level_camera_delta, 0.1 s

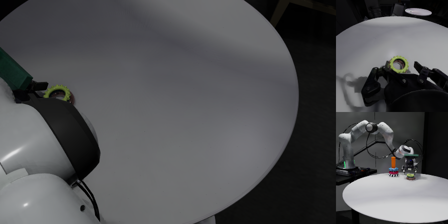R -288 890 696, 58 59 56, 70 -1 -72, 88. Camera 938, -1 81 58, 100 1 0

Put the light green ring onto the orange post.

R500505509502499499500
